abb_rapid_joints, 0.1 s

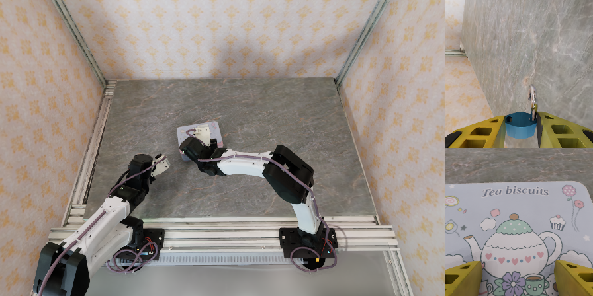R joints 60 117 78 -9 38 35, 345 76 87, 80 14 -59, 17 -99 0, 54. L joints -16 46 16 -11 -26 55, 260 294 89, 78 20 -59, -49 -38 -78, 23. Camera -169 3 955, 49 -1 -87, -1 -100 0
T_ROB_R: MoveAbsJ [59.6,117.0,77.6,-8.7,38.2,34.6], vmax, fine, tool0;
T_ROB_R: g_MoveTo 53.5;
T_ROB_L: MoveAbsJ [-16.1,46.4,16.4,-10.6,-26.4,54.5], vmax, fine, tool0;
T_ROB_L: g_MoveTo 23.1;

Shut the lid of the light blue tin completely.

T_ROB_R: MoveAbsJ [60.2,116.8,76.9,-10.4,37.6,35.4], vmax, fine, tool0;
T_ROB_R: g_MoveTo 53.7;
T_ROB_L: g_MoveTo 11.7;
